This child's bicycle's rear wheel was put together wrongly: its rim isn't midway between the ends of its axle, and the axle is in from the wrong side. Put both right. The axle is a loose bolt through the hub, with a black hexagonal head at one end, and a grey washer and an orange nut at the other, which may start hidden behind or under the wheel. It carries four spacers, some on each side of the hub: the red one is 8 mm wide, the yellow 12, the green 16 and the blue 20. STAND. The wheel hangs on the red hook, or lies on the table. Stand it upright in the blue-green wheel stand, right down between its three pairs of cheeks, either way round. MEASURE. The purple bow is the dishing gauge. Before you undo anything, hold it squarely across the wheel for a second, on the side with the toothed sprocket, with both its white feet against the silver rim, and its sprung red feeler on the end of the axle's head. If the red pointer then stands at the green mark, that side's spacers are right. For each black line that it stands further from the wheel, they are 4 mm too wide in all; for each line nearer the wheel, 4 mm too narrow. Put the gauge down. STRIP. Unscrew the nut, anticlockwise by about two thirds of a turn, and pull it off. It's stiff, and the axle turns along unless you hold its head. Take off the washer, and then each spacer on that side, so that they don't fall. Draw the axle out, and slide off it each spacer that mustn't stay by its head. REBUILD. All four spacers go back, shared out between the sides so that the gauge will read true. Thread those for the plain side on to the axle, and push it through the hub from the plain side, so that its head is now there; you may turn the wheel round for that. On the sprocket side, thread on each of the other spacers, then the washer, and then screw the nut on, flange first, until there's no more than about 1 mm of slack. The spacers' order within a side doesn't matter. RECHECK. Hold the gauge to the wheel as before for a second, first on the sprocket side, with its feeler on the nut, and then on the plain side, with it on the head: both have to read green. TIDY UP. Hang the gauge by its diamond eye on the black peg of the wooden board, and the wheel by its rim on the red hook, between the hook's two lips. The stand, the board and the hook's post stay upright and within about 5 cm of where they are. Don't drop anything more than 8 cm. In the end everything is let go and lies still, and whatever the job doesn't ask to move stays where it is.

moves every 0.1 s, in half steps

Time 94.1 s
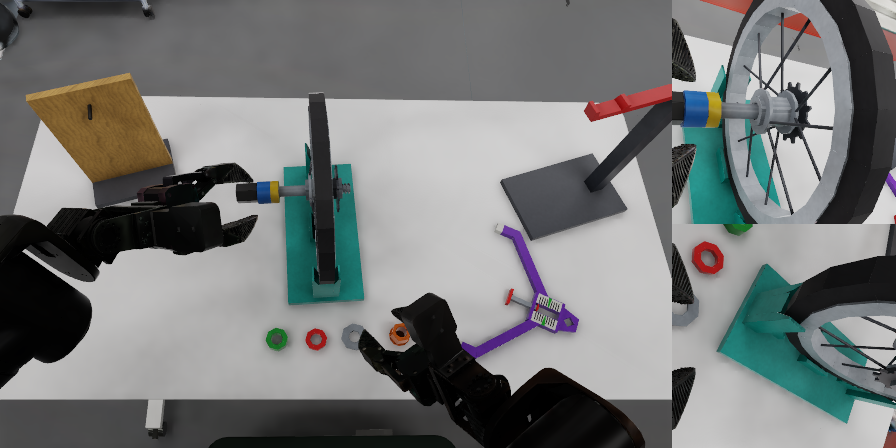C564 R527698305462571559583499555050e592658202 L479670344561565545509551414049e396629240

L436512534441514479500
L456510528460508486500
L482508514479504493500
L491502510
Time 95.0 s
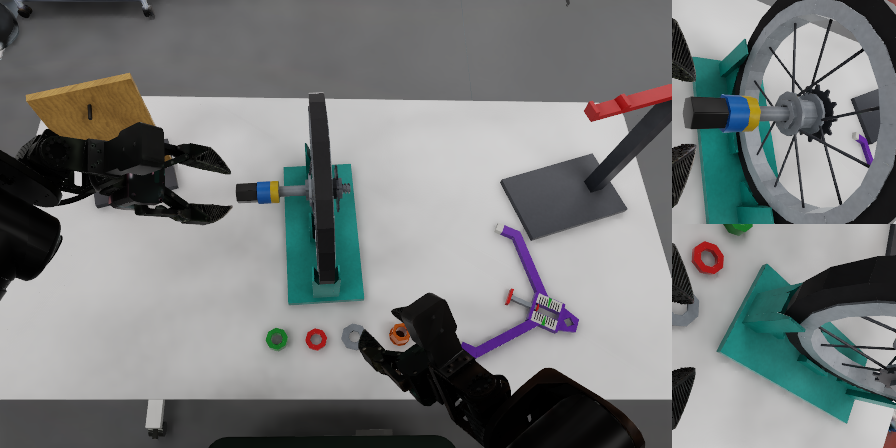C564 R527698305462571559583499555050e592658202 L472672348569568524507527404049e401629250

L525524508
L527528509499502498500
L523522508
L515518506
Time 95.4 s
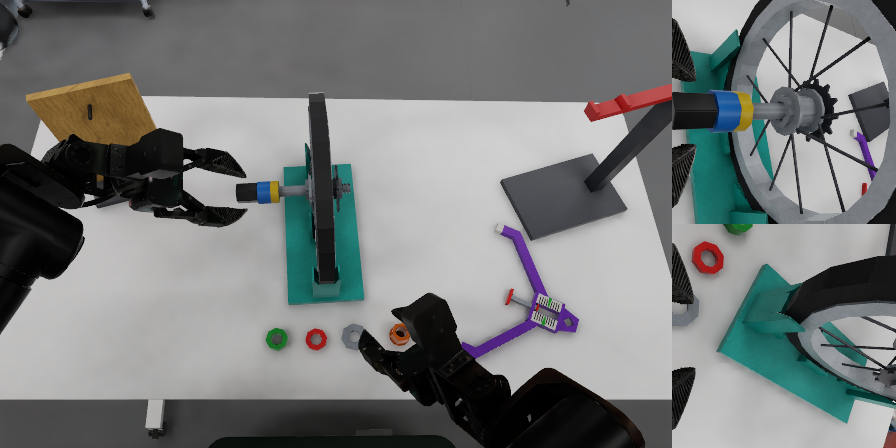C564 R527698305462571559583499555050e592658202 L477677349570568523506526404049e404632252

L507508504500500498460
L503502503500500498460
L500500502500500500460
L500500500500500500473
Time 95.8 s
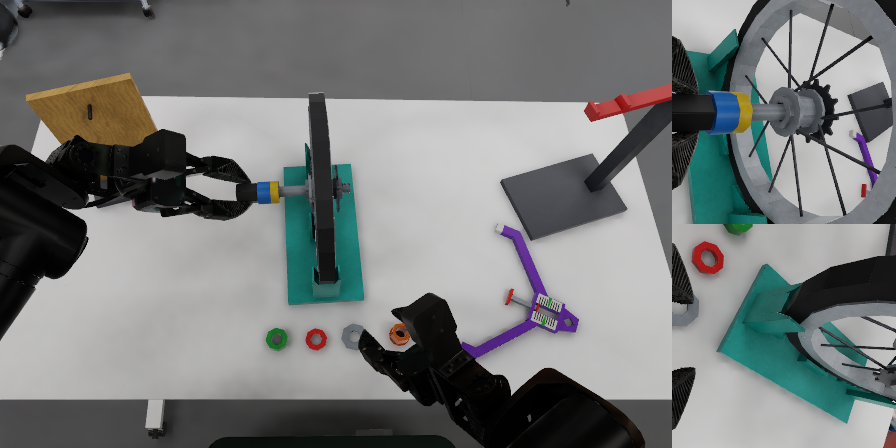C564 R527698305462571559583499555050e592658202 L477678349571567523506527404028e405632252

L500500500500500500472
L500500500500500500472
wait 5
L500498500
L506498499
L512498501
L516498502
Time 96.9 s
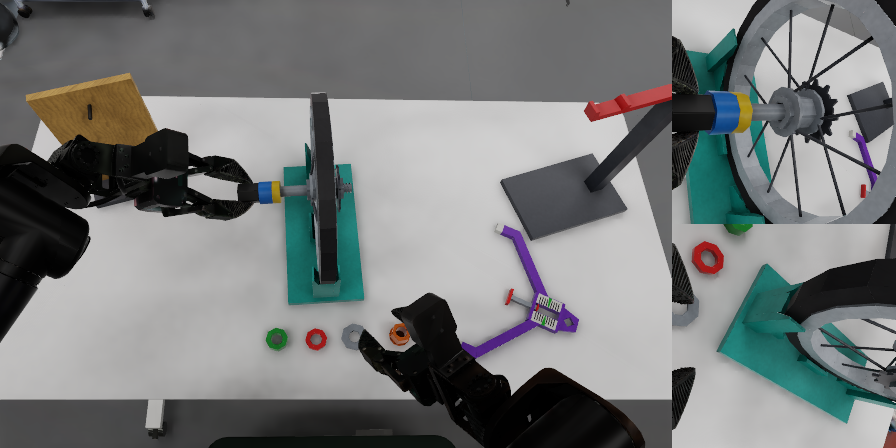C564 R527698305462571559583499555050e592658202 L478677349570567523506526404028e405632253

L518498500
L500500500
L500500500
hold
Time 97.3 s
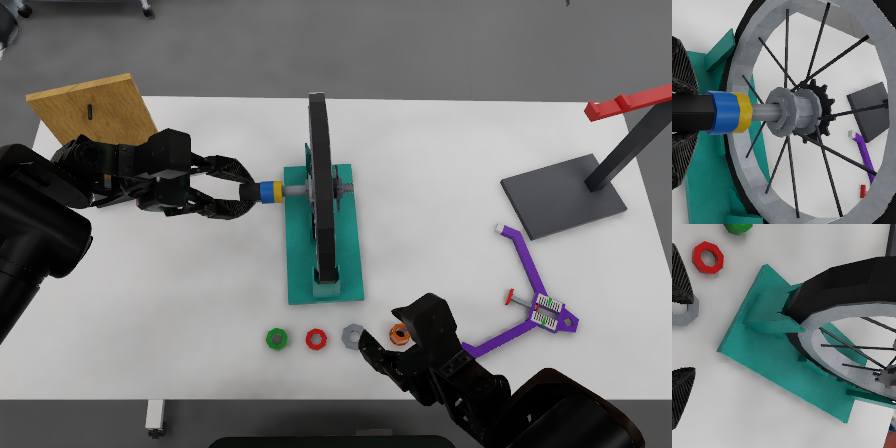C564 R527698305462571559583499555050e592658202 L478677350571567523506527404028e405632253

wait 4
L506500499
L512500501
L516500500
L520500501
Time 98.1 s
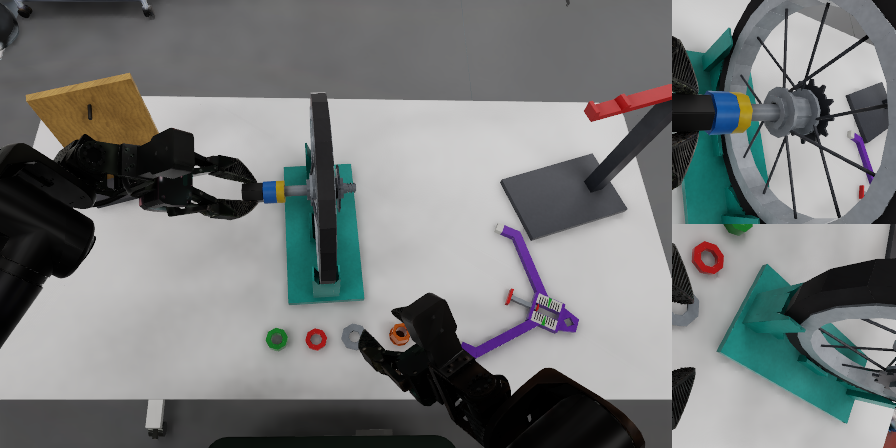C564 R527698305462571559583499555050e592658202 L480677350571567523506526404028e406633253

L522500501
L520500501
L518500500
L518500500
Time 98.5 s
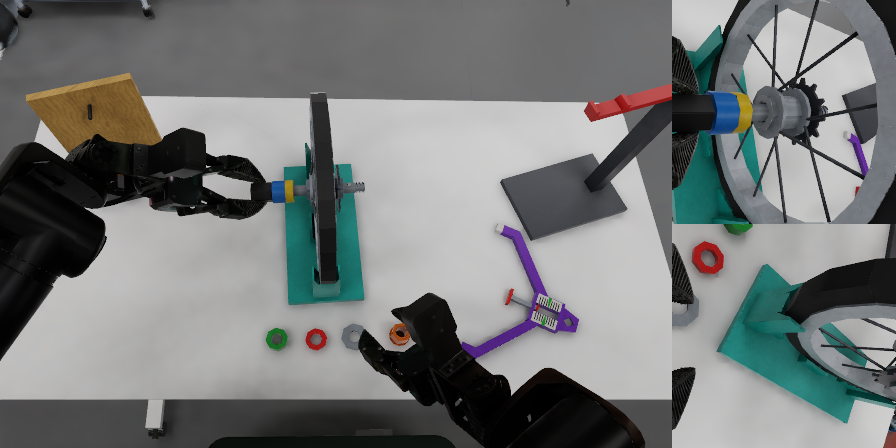C564 R527698305462571559583499555050e592658202 L483677350571567523506526404028e407633254

L518500500
L518500500
L518500500
L518500500
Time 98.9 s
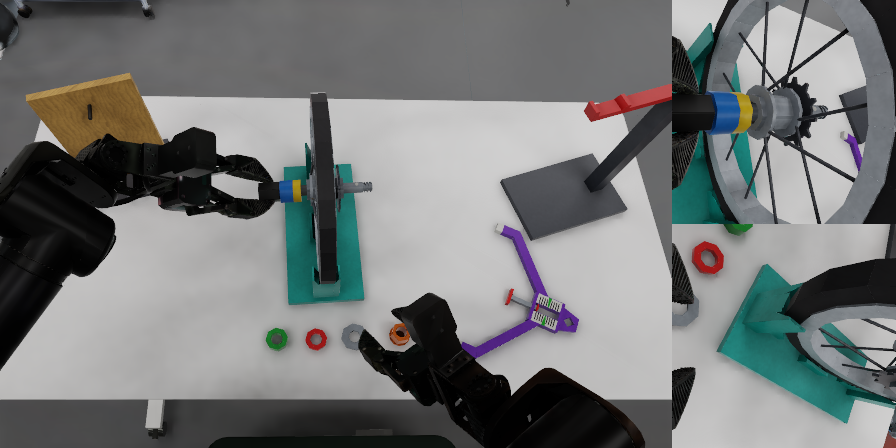C564 R527698305462571559583499555050e592658202 L486677350571567523506526404028e408634255

L514500501
L508500500
L504500501
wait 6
R456506495500476502500
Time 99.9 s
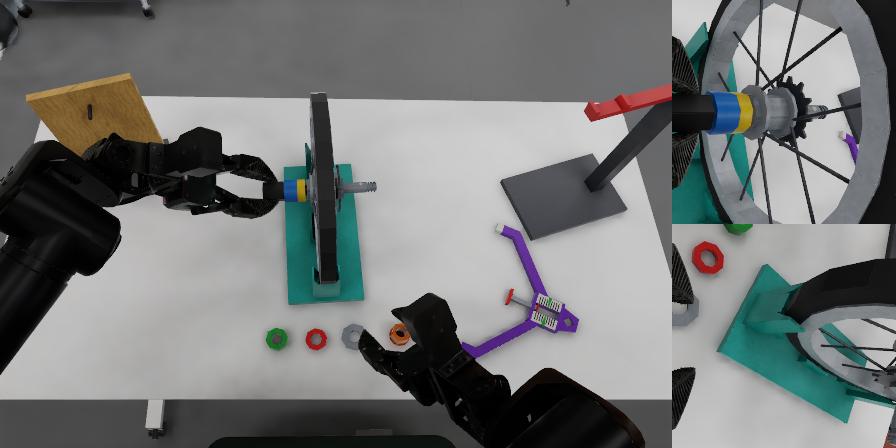C564 R525698304460571558582500558050e593658205 L487677350571567523506526404028e409634255

R412510491500452502500
R383516490500434498500
R369516488502426499500
R376522492503430497500
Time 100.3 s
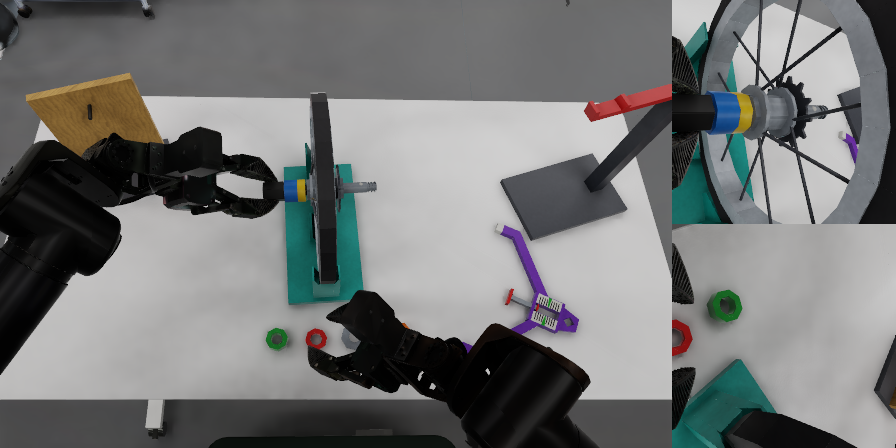C564 R501701301437570533548502588050e600655225 L487677350571567523506527404028e409634256

R389528498503438497500
R431528504503464497500
R473526508502490499500
R496518501
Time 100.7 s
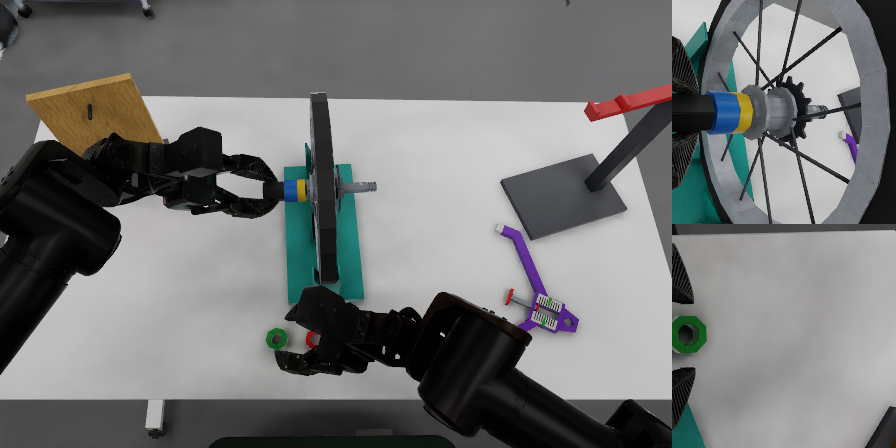C564 R489705301432571520528500596050e597652239 L487677350571567523506527404028e409634256

R500508498
hold
hold
R485530502500498498500
R472556505500496498500
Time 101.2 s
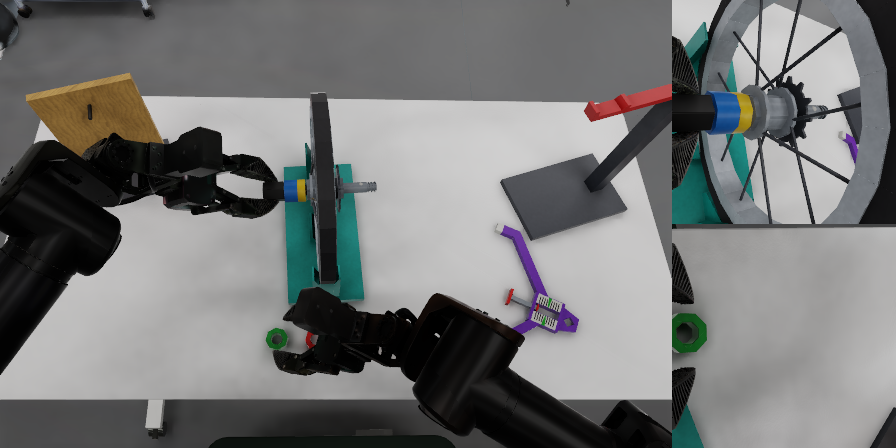C564 R487709302432571520528499596050e596653239 L487677350571567523506527404028e409634256

R479552501
R494534499
R500514500500500500460
R499506498498500500460
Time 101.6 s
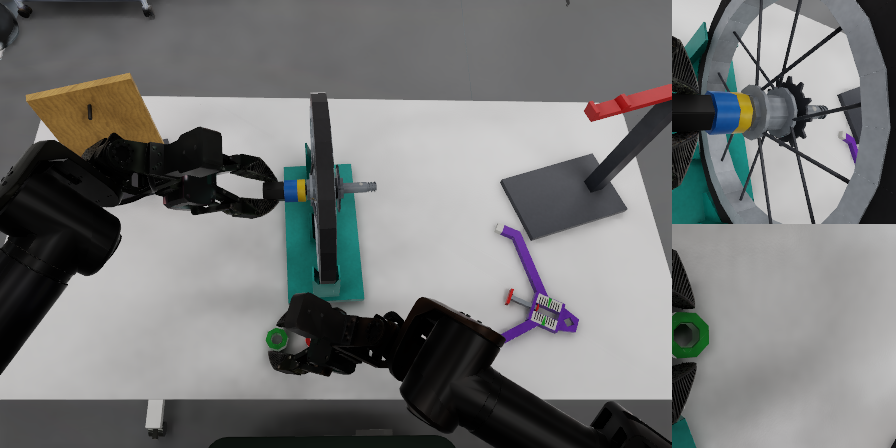C564 R485715302432571519527499596038e594654240 L487677350571567523506527404028e409634256

R499500498500500500460
R500500498500500500468
R500500498500498500467
R500500500500498500467
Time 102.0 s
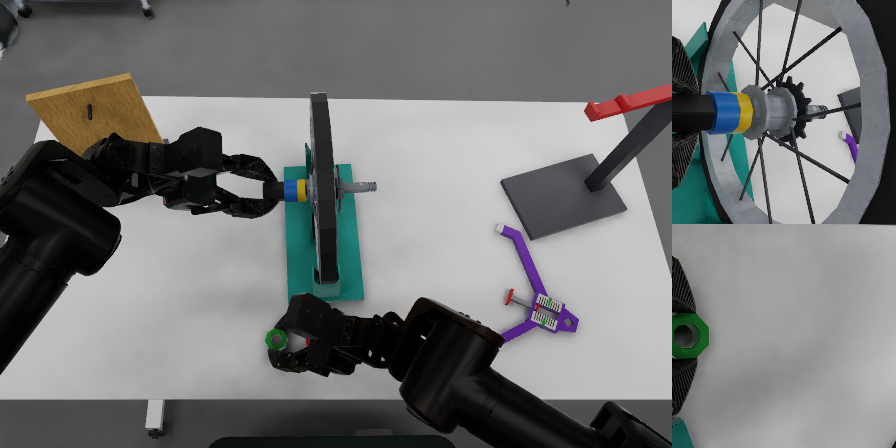C564 R485715301432571519526500596034e594654240 L487677350571567523506527404028e409634256

hold
hold
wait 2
R502474500500502502490
R504446501
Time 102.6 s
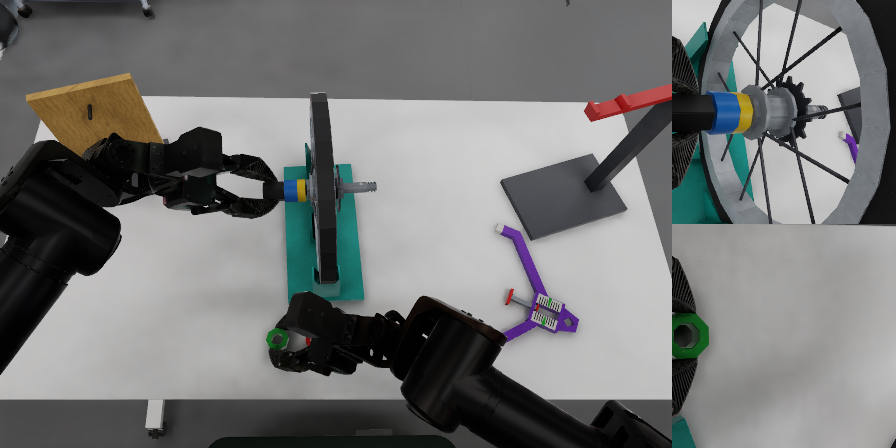C564 R486712301432571519527500596034e595654239 L487677350571567523506527404028e409634256

R540430514483516520490
R579432523468530537490
R620452538459544541490
R621456534456546545490
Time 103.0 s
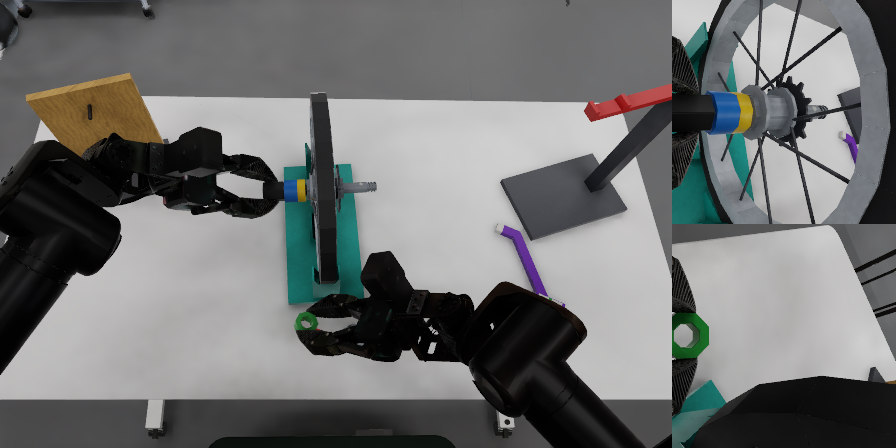C564 R500699305419556519542531585034e602653230 L487677350571567523506527404028e409634256

R621460544453548548490
R619460552451550550490
R602460570448550551490
R586458585450550552490
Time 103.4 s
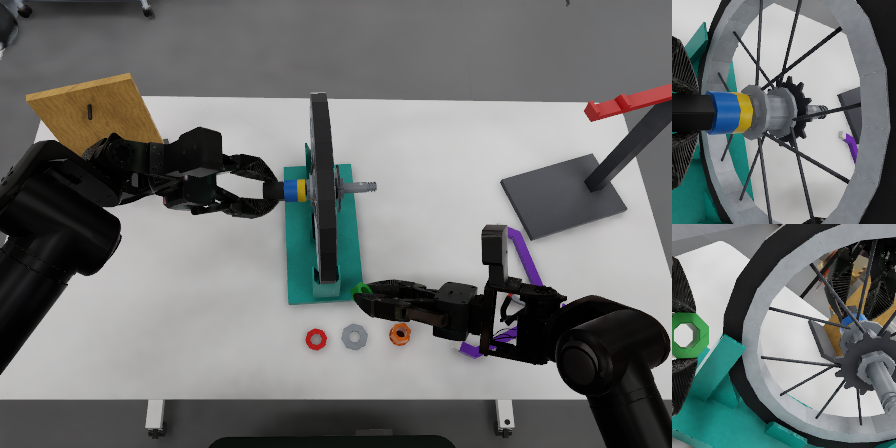C564 R521690316411534531546573551034e601655222 L487677350571567523506527404028e409634256

R567454603452550552490
R554452614452550552490
R540450623454548553490
R531448627457546551490
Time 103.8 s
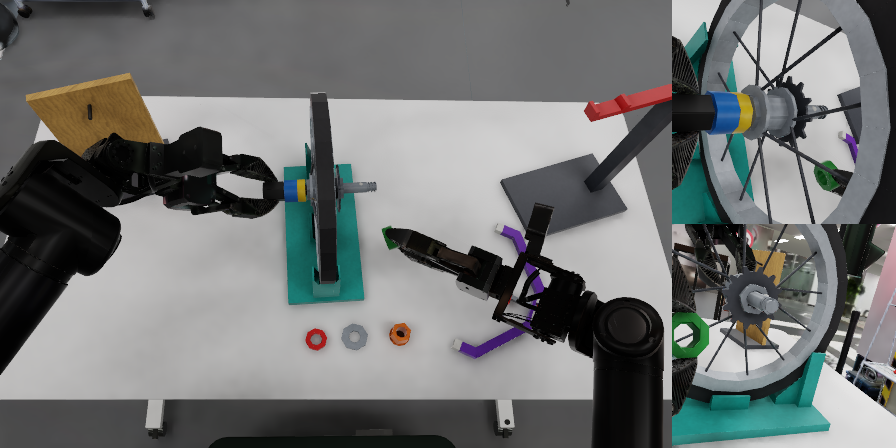C564 R531683338417519552526596507034e587659230 L487677350571567523506527404028e409634256

R515452615461540548490e437500557
R503454604466536545490e452498538
R489484553480518522490
R472492514494504507490
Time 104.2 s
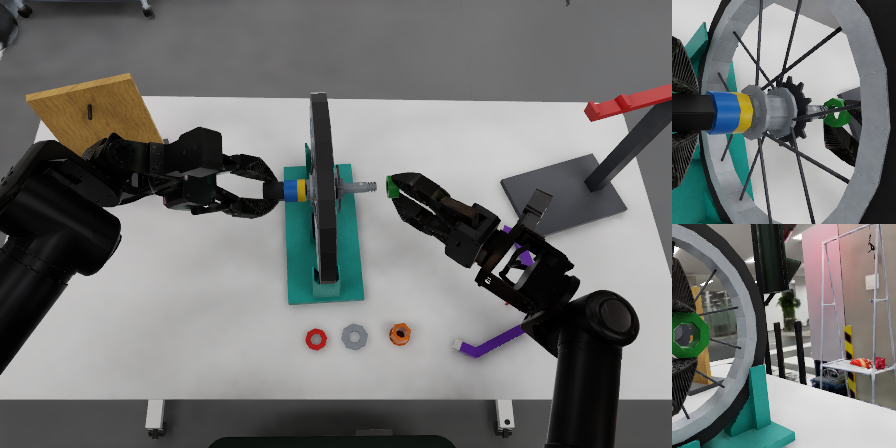C564 R532676354425511565503599486034e577659237 L487677350571567523506527404028e409634256

R484498500
R490498498e508502492
Re515500491
R499502496
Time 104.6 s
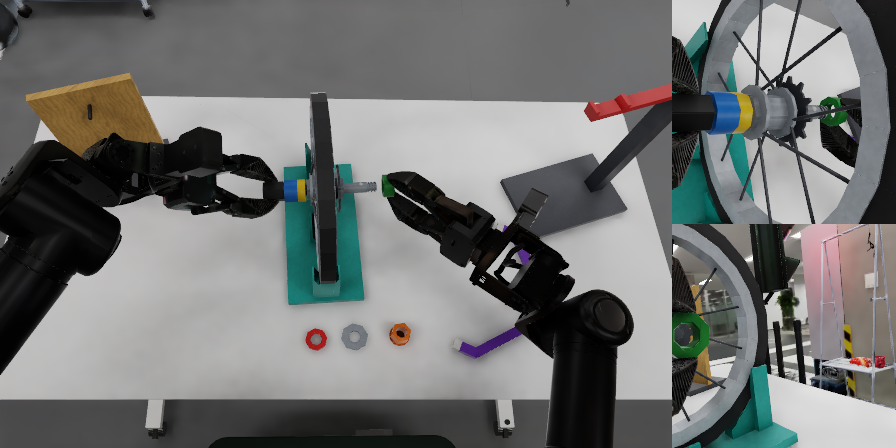C564 R530676354425512565503599485034e577659236 L487677350571567523506527404028e409634256

hold
hold
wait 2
R494500499
R488498497499496498490
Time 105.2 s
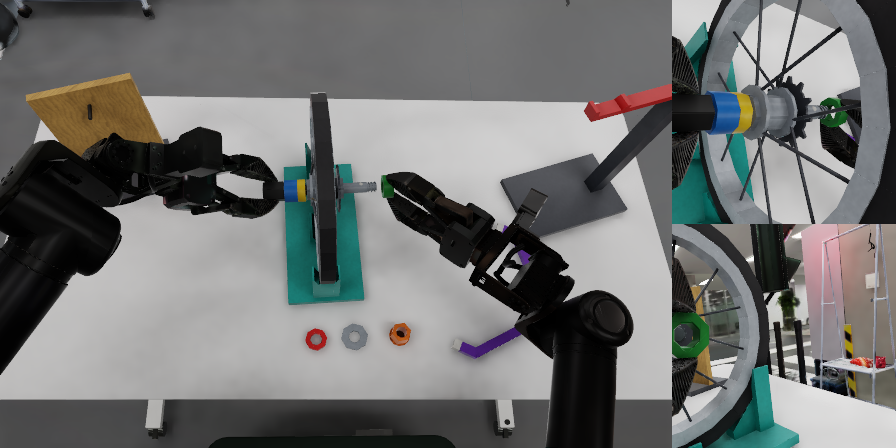C564 R530676354425512565503599485034e578660236 L487677350571567523506527404028e409634256

R484500498e521498497
R484496500e526498494
R483506494
R483504496
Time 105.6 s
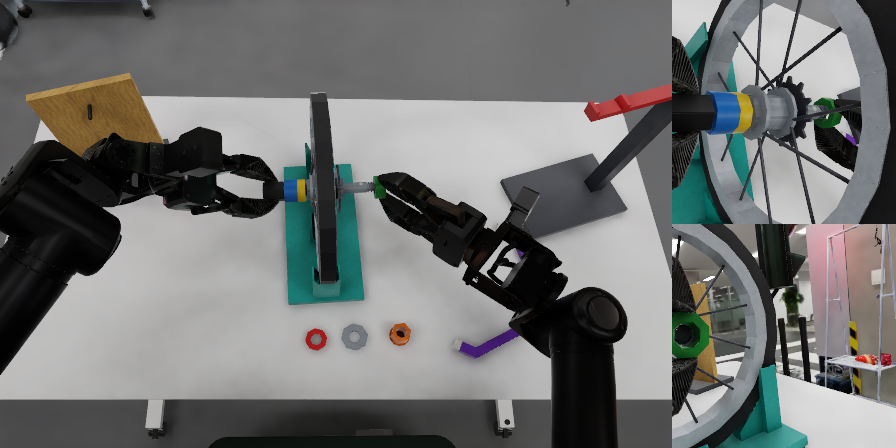C564 R527676353424513564504599485034e580659235 L487677350571567523506527404028e409634256

R486500499
R484500498e525498492
R484500500e535496490
R481504495
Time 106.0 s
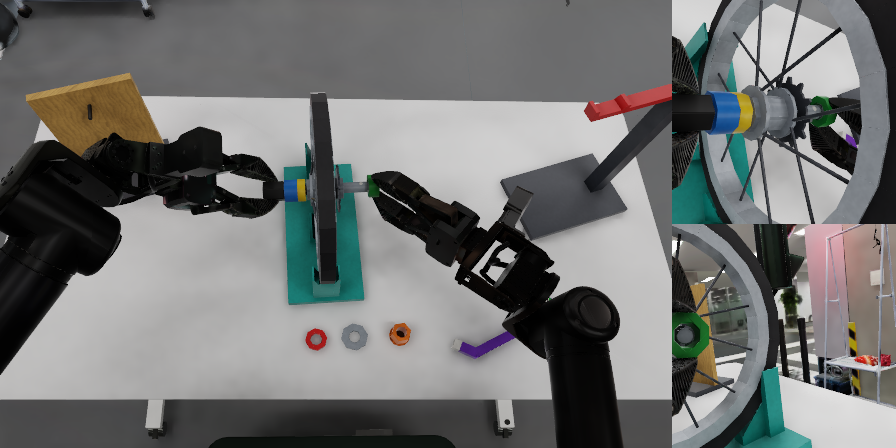C564 R524676354424513564504599485034e583659234 L487677350571567523506527404028e409634256

R481502495
R486502497
R486500499e521496497
R484502498e528494496
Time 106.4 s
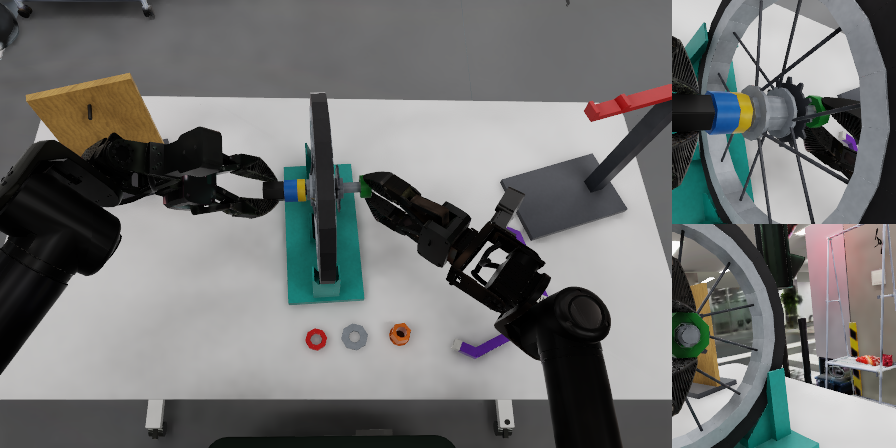C564 R521676354424512564503599485034e584659234 L487677350571567523506527404028e409634256

R483502496
R482502498
R484502498
R482502498e515496499
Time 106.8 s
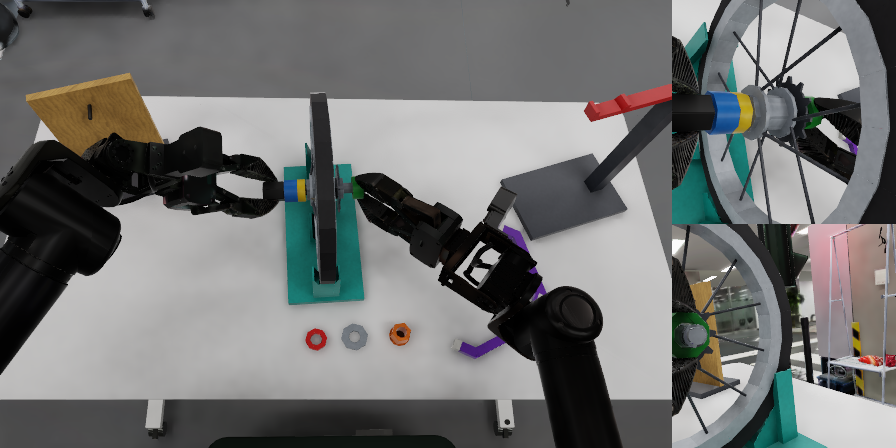C564 R518676353424513564504599485034e585659233 L487677350571567523506527404028e409634256

R484502498e520494501
R483502496
R484498498
R484500500
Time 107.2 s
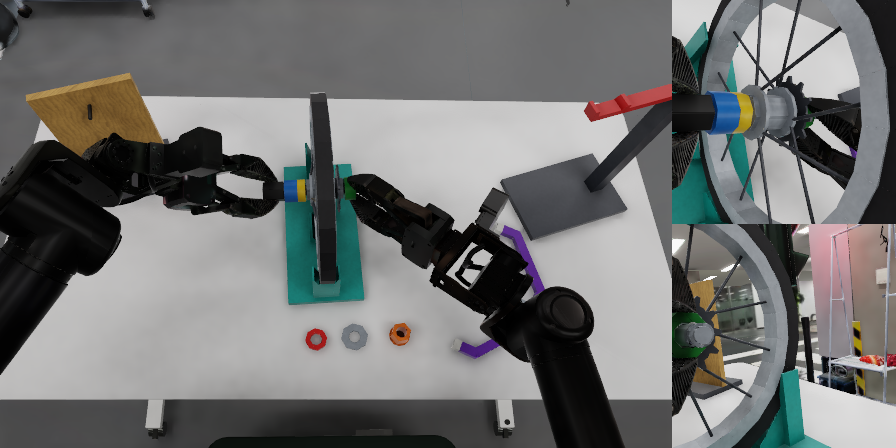C564 R515676353424513564504599485034e587658233 L487677350571567523506527404028e409634256

R490500500
R496500499e512496501
Re514496501
hold
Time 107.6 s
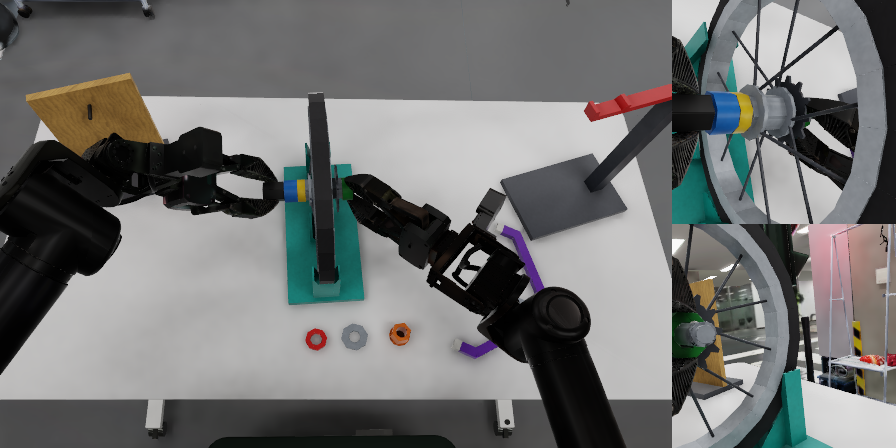C564 R514676353424513564504599485034e588658234 L487677350571567523506526404028e409634256

hold
hold
R500498500500500500517
R500498500500500500517
R500498500500500500516
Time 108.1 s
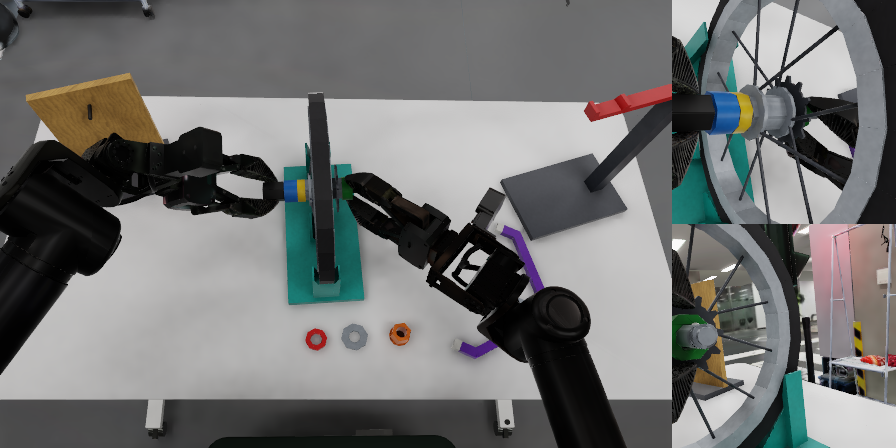C564 R514676353424513564504599485045e589658233 L487677350571567523506526404028e409634256

R502500500500500500508
R525498481e535492484
R548496462502498499500e554490466
R543520426523478475500
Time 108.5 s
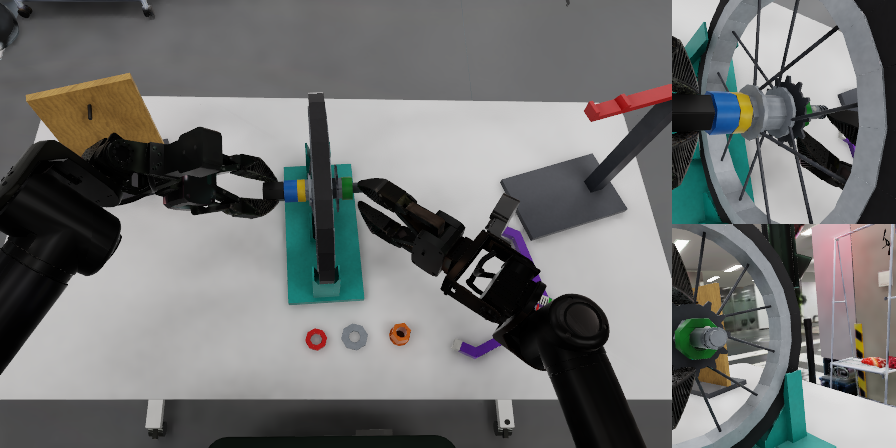C564 R519675347422512561507599489050e596656231 L487677350571567523506527404028e409634256

R524536403542462455500
R513546398551454445500
R501546395553448443500
R489546401553448443500
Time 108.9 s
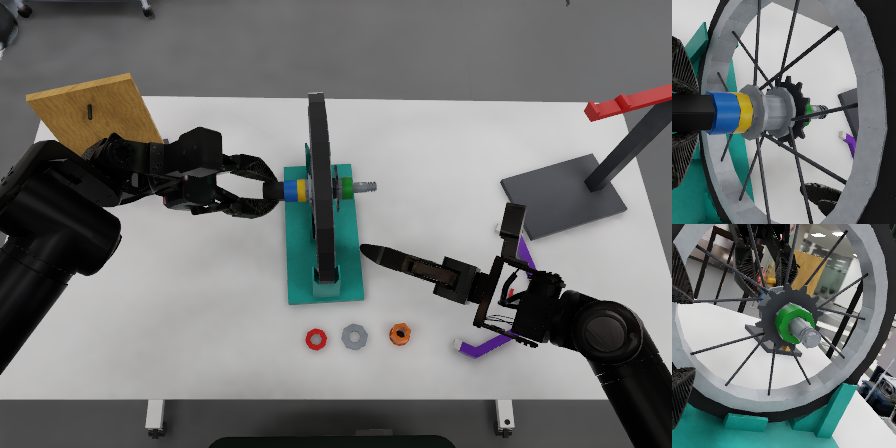C564 R521684327412526541541585533050e610649229 L487677350571567523506527404028e409634256

R483542409553448443500
R472542415553446443500
R465540423555446444500
R455540431555446445500
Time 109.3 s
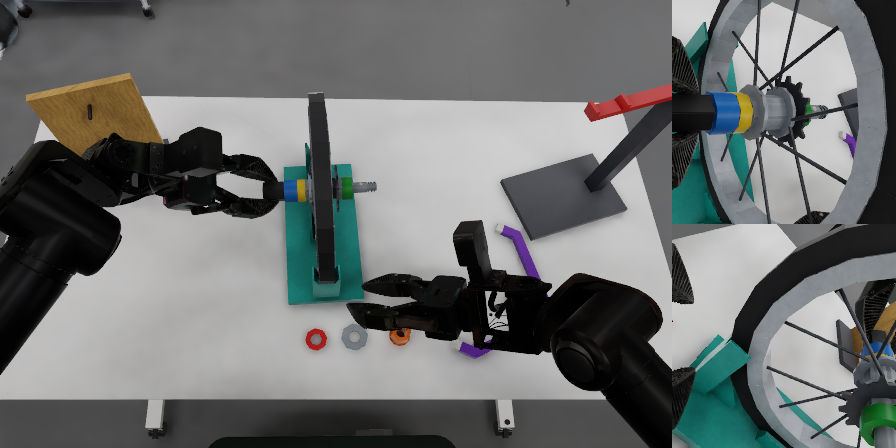C564 R516695311417551523548543576050e617642231 L487677350571567523506527404028e409634256

R448540436552446447500
R445542445547452450500
R446544452544456455500
R458534469525472475500
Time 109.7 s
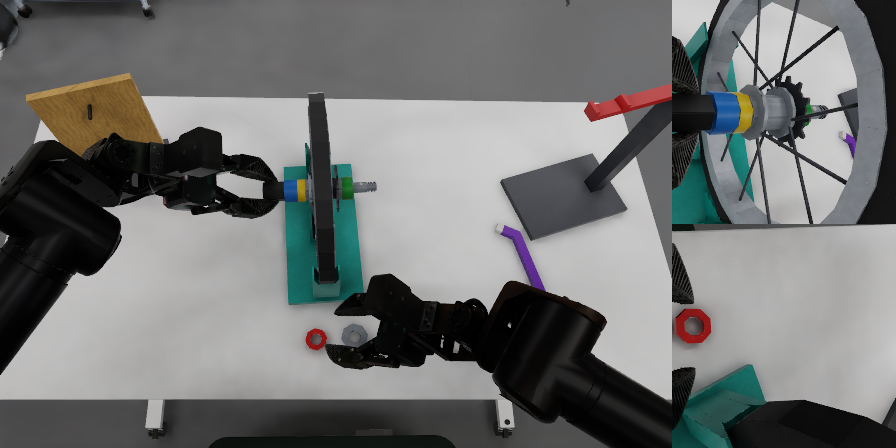C564 R507704302432571519528502596050e615641239 L487677350571567523506527404028e409634256

R472524487507490496500
R493514502e489512495
R498508500
hold
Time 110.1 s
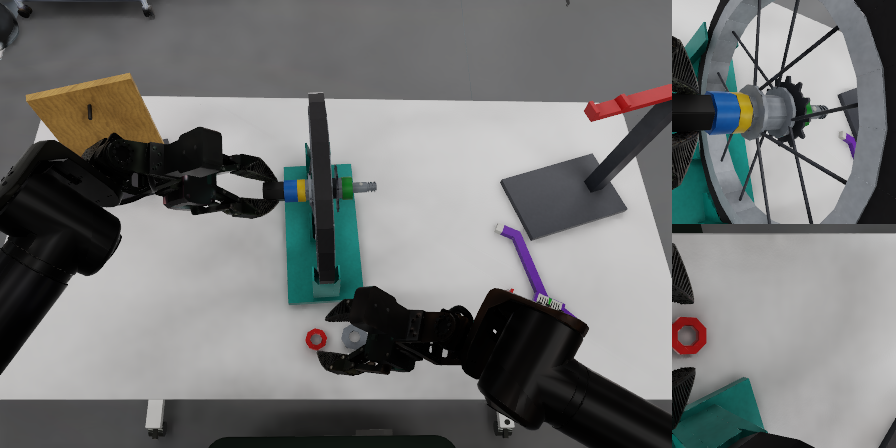C564 R505707301432571519526500596050e614642239 L487677350571567523506527404028e409634256

hold
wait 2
R487526503
R474552506
R480552499
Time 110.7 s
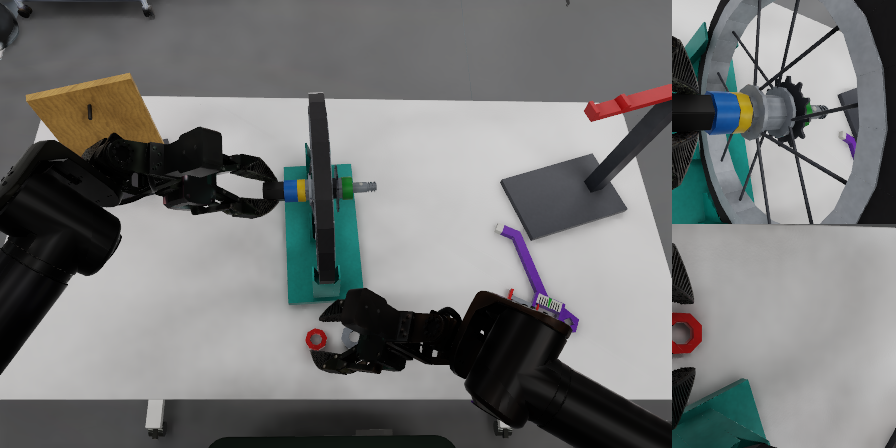C564 R502712302432571519526499596050e611644240 L487677350571567523506527404028e409634256

R492534498
R500516500500502500460
R499506498500502500460
R499500498500500500460
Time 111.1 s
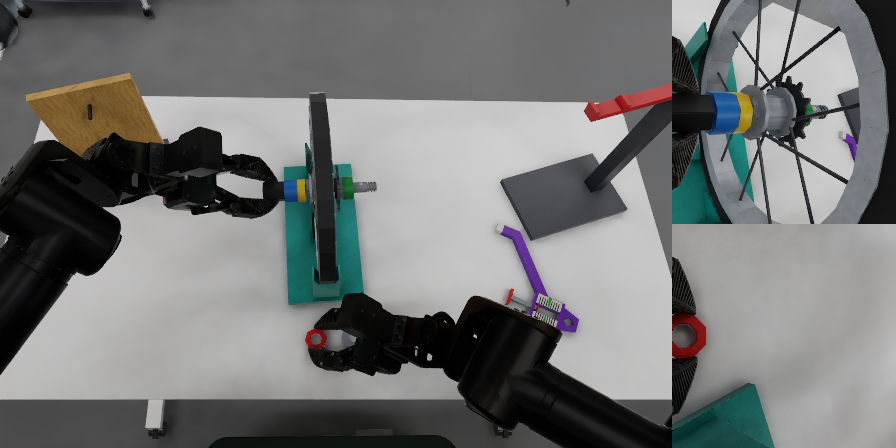C564 R502715302432571519527500596033e609646239 L487677350571567523506527404028e409634256

R500500500500500500468
R500500500500500500468
R500500500500500500468
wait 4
R500472500
R502442500498502501490
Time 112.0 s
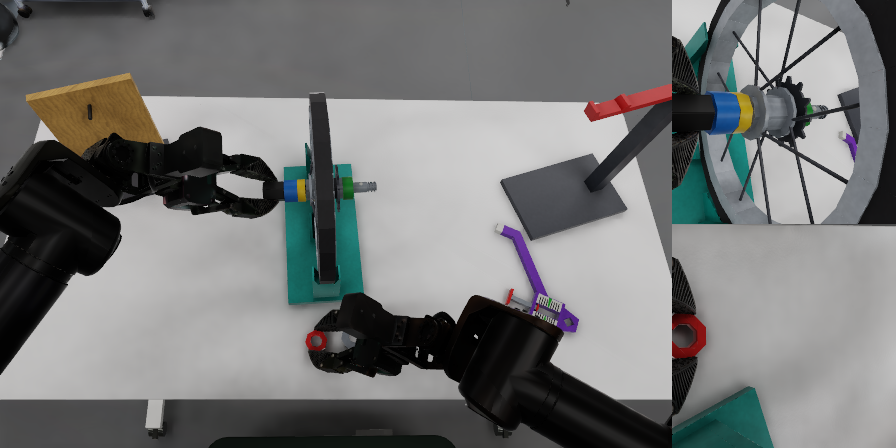C564 R502714301432571519527501596033e609645239 L487677350571567523506527404028e409634256

R518424511480520524490
R539426516463538542490
R563448522453550548490
R563456522450552552490
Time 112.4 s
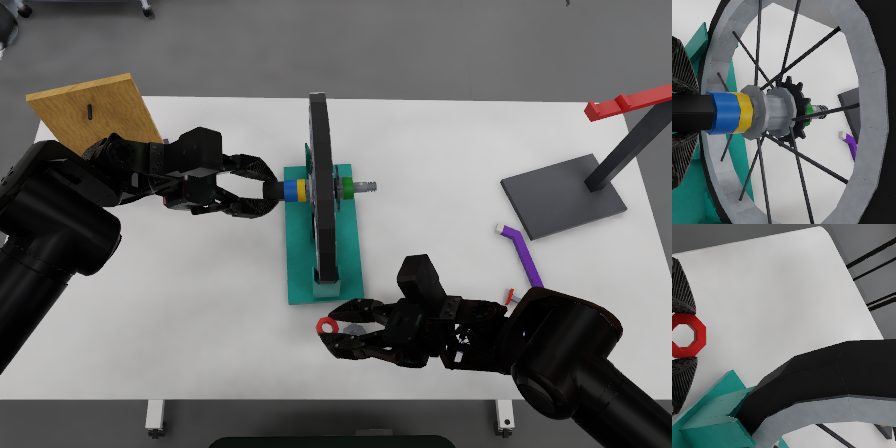C564 R508697303418553521544537582033e615645230 L487677350571567523506527404028e409634256

R564460532448552553490
R565462547448552551490
R562460575450550552490
R558460592452550552490e458534488
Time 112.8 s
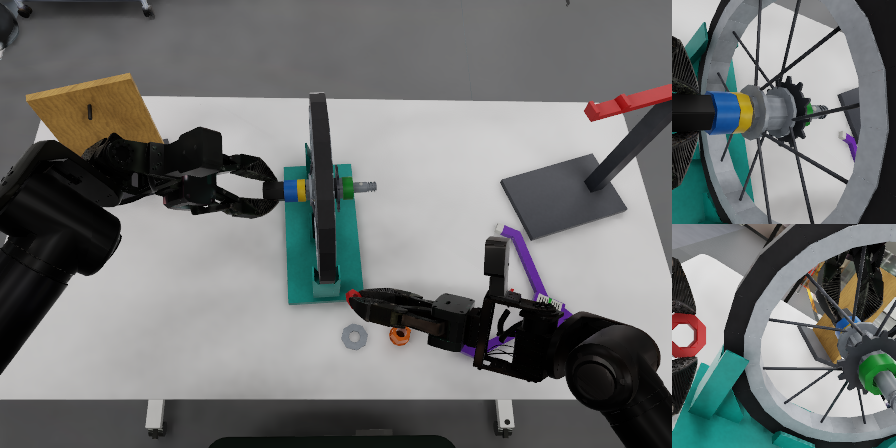C564 R519688314412530536544579543033e613647221 L487677350571567523506527404028e409634256

R554462614456546547490e447536514
R548464621458542545490
R546460631463540542490
R545462628463540542490
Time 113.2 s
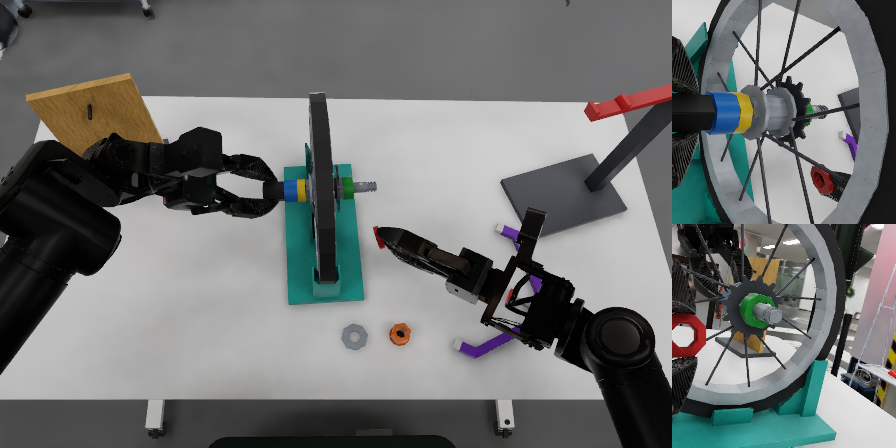C564 R528680338418516555523597505033e603653226 L487677350571567523506527404028e409634256

R533464617466536539490
R521466606468534537490
R499478562482518522490
R481492520496506507490
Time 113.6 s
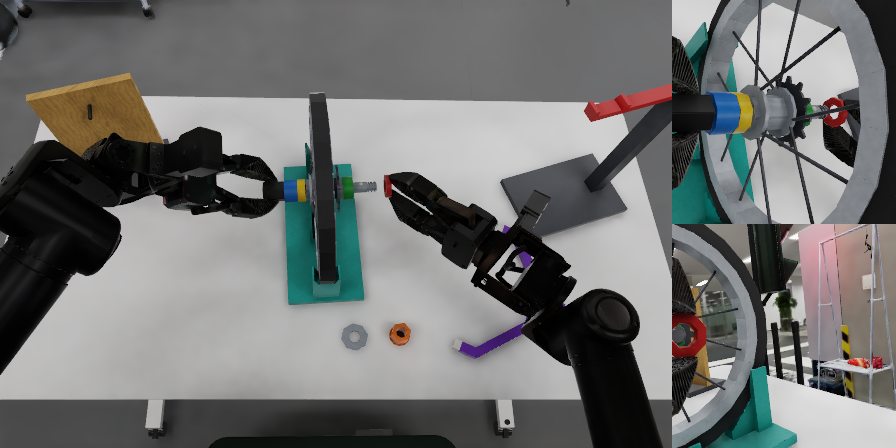C564 R531675354426511566502599486033e594656233 L487677350571567523506527404028e409634256

R487500503
R492500498
hold
hold
R499504498500496502490
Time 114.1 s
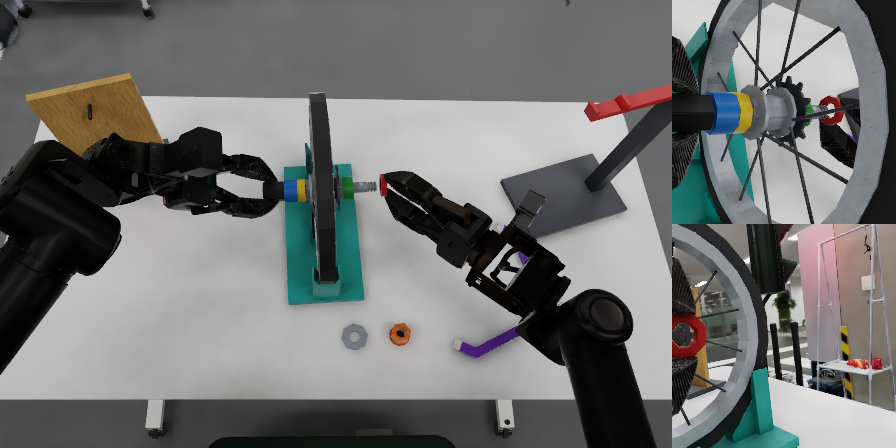C564 R529675354426511566502599486033e593656233 L487677350571567523506527404028e409634256

R497506495499492504490
R494504499500494502490
R489500501
R484498500
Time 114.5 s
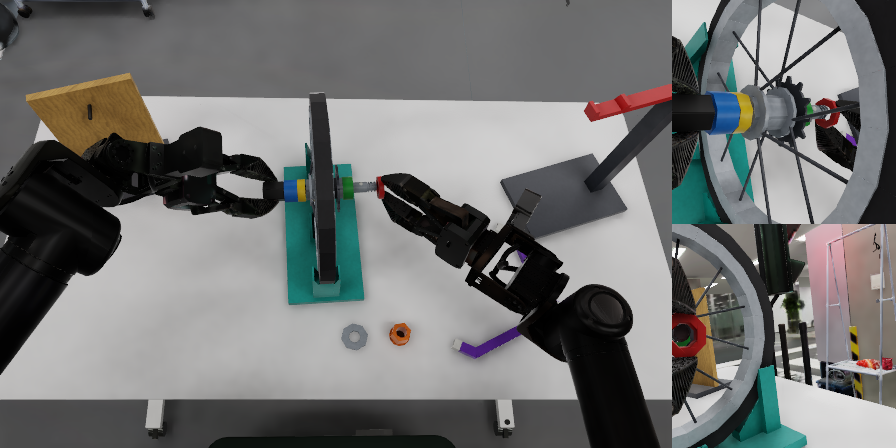C564 R528676353424510564501599486033e593656235 L487677350571567523506527404028e409634256

R482498500
R484500498
R482500498
R482500498e504498499
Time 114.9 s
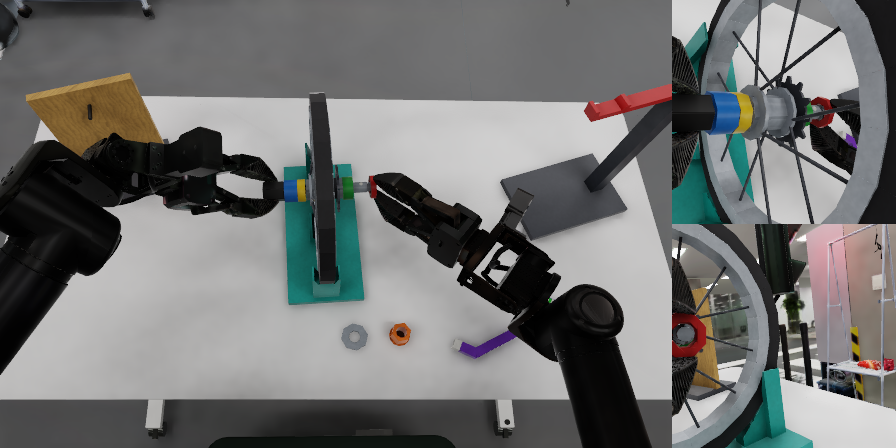C564 R525676354424510564501599486033e592656235 L487677350571567523506527404028e409634256

R488500499e508496500
R488502497
R488500499
R484500498
